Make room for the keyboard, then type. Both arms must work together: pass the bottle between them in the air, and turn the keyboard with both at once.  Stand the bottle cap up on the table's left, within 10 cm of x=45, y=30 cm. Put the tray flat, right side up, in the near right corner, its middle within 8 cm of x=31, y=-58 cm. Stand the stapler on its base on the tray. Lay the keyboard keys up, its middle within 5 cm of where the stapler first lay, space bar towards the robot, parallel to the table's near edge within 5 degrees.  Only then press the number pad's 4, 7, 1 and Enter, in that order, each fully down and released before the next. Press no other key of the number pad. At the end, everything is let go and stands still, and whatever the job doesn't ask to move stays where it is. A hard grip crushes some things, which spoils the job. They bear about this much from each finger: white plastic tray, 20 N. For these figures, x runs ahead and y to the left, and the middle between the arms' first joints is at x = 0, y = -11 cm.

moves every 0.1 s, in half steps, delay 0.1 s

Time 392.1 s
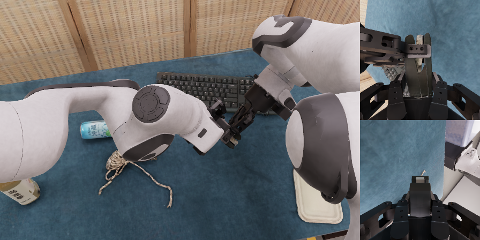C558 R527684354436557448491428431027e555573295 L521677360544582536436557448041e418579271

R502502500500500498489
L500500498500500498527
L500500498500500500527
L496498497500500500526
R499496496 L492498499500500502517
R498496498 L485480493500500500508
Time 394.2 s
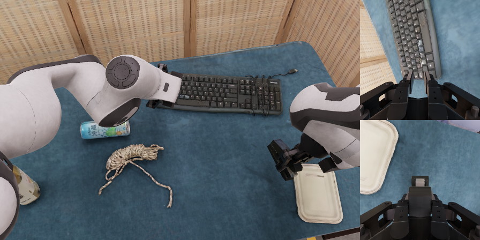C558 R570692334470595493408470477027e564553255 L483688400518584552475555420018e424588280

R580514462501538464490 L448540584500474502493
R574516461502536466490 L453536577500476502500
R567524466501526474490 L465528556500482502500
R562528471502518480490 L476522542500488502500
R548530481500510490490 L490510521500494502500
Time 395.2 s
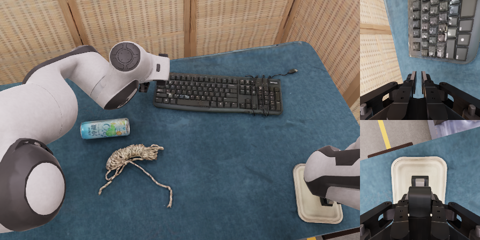C558 R597703321500600499400500510027e567553253 L470698421505584554493554416010e429603289

hold
hold
hold
hold
hold
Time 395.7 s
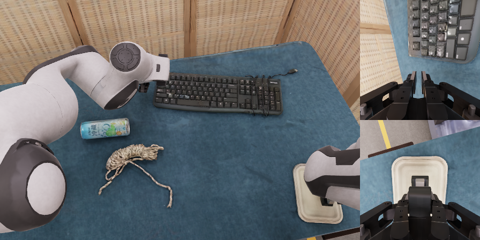C558 R597703321500600499400500510027e567553255 L470698421505584554493554416010e429603289

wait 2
R500510500
R500522500
R500538500500498500490
R500546502
R500540502
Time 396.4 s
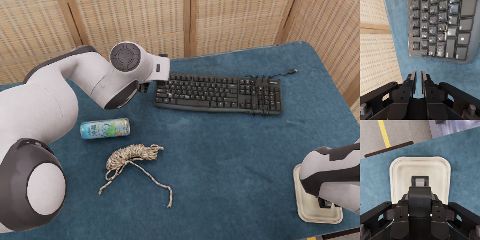C558 R598708321500600499400500509027e567555260 L470698421505584554493554416010e429603289

R500530502
R499518504
R502514502
R500510500
R500506500
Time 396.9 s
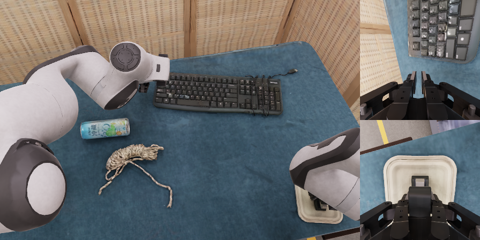C558 R598715321500600499400500509027e566558270 L470698420505584554493554416010e429603289

hold
hold
hold
hold
R500500500500498500529
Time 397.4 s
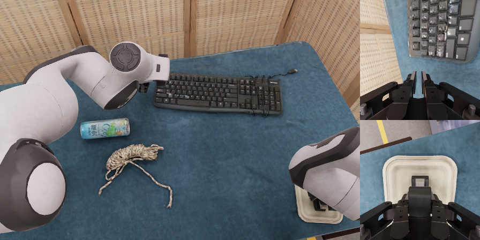C558 R598716321500600499400500509027e566558271 L470698420505584554493554416010e429603289

R500498500500498500529
R500500500500500500528
R498500500500500500520
R498488498500500500512
R498474498
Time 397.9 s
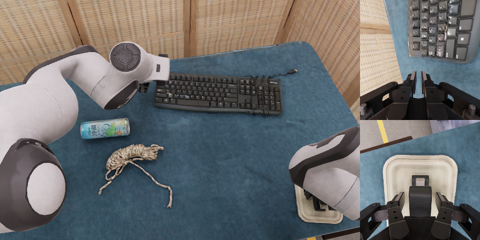C558 R598715321501600500400501508056e566557268 L470698420505584554493554416010e429603289

R498450500
R495438503
R492438521
R489444539
R480460574
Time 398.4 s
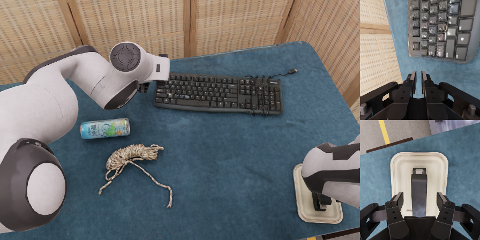C558 R597702324500600500400500508056e566554257 L470698420505584554493554416010e429603289

R474472595
R471490611498488500491
R473498611498478500491
R476500607498464502486
R476498603498452502492
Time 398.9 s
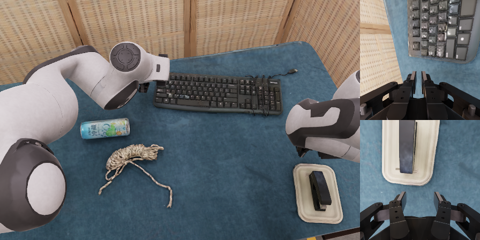C558 R590697350501600500400501495046e563557268 L470698420505584554493554416010e429603289

R477502599500442502487
R478506598500436502493
R478506596500436502487
R480502598498436500492
R480502598498434500487
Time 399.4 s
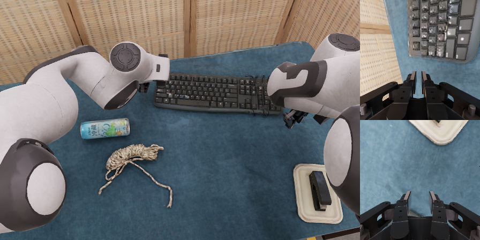C558 R584698376501600500419501441027e560565285 L470698420505584554493554416010e429603289

R480504598498434500493
R481504598500436502488
R480504598500436502493
R482502586498444500494
R484502576498452500500
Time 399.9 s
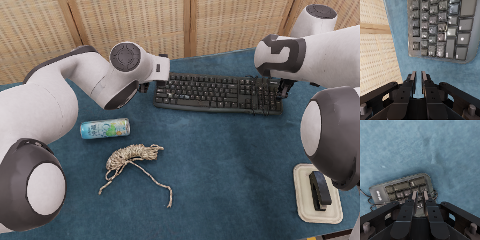C558 R577700404501600501472501404010e561578300 L470698420505584554493554416010e429603289

R490500551498466500500
R496498534500478500500
R500498512500490500500
R497498504
hold
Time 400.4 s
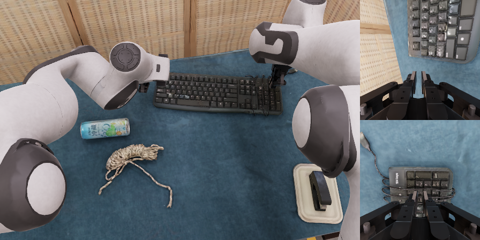C558 R575700412500600501490501401010e563585305 L470698420505584554493554416010e429603289

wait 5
R514504499
R527512497
R556526494 L498512502
R572536495 L498524502
R565544498 L497548504
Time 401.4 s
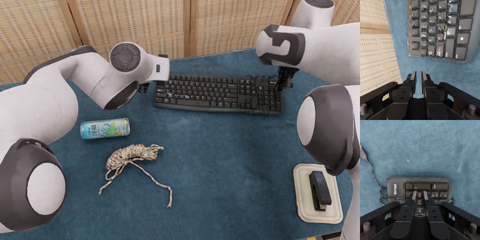C558 R586705410501600500490500401010e566587306 L469700420505584553493553416010e429605289

R547546501 L499562506504500499500
R514544503 L503558507
R501544504 L505548505
R491528504 L509524506
R487518506 L513514505
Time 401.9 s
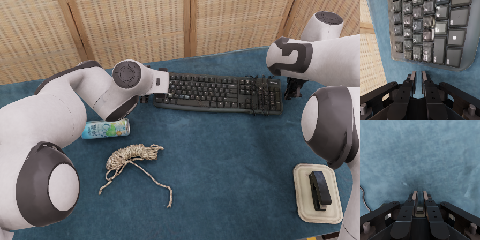C558 R591715410500600500490500400010e569592309 L470712420505584554494555417010e431612292

R487504504 L512506502
R491502502 L507504503
L503500505
hold
hold
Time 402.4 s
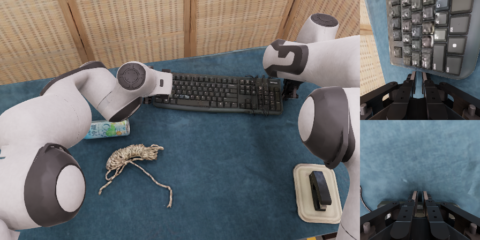C558 R589716410500600500490500400010e569593310 L472713421505584555494555417010e432613292

hold
hold
R496500501 L502502500
R492500500 L506500499
R487498502 L508498500
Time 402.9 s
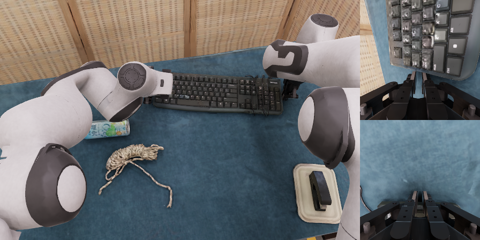C558 R589716410500600501490501401010e568593310 L472714421505583555494555417010e433613292

R486492501 L513492496
R484486501 L515486495
R491480494500498500500 L527482477500498498500
R500478488498494500500 L536480460500496498500
R508486481498490502500 L546486441500492498500
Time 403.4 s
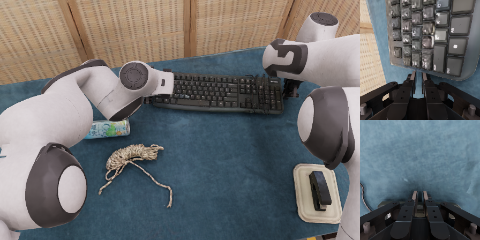C558 R590714410502600501491501400010e568592309 L472712418503584555495555416010e434610291

R510492481500490502500 L549488434500490498500
R499496486499494504500 L539494452
R497496485500494502500 L539494452501496496500
R497496483499490504500 L541496445501494494500
R497496483501492504500 L538496448
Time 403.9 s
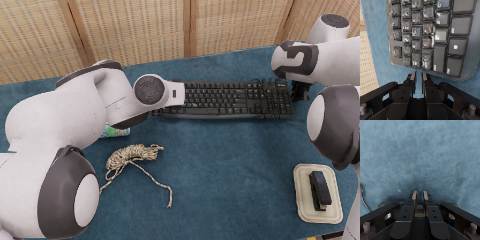C558 R596713405502600500499500400010e571589307 L478711404498584554502554416010e443598286

R501496482501494504500 L544490449500496498500
R498494479500492502500 L543492447503494496500
R493496482500492502500 L538496450
R499496482500494502500 L544492449501496496500
R500498478499492504500 L543490447501494494500
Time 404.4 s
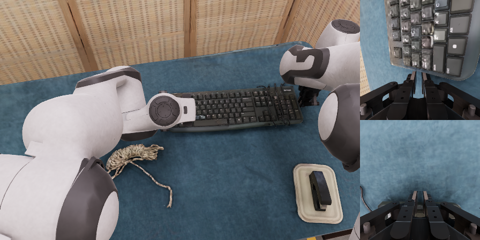C558 R602713400502600501505500400010e573586304 L484711392494584554507555416010e451590280

R494496480499494504500 L536494450
R498496477499494504500 L542492451501496496500
R497496475499492504500 L543492447501494496500
R492498478500494502500 L538496450
R496496477500494502500 L542490451502498498500
